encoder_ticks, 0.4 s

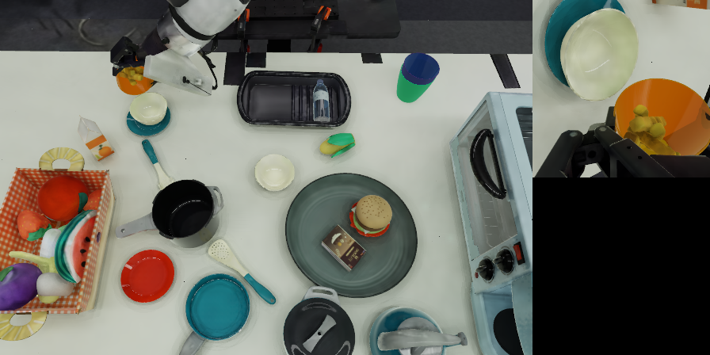R joints 6 25 -36 -138 -86 153 -134, 392 -336 90, -4 -71 -71, 20 -70 69, 76. Camera 972 -54 749, -45 0 -89, 1 100 0
2121,2329,1639,479,1074,3788,529,76

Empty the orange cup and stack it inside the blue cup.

2128,2338,1636,483,1073,3788,532,36
